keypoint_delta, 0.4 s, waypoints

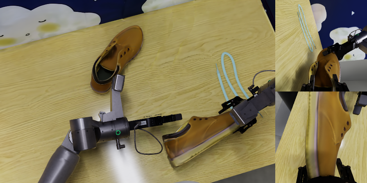R 264 965 214, -45 86 -24, -52 -4 85, 58. L 104 949 217, 96 19 21, 23 -96 -16, 41. Camera 1051, 0 95 30, 100 0 0

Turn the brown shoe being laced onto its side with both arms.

R490532504493505537541513470 L490489525494523531469519551
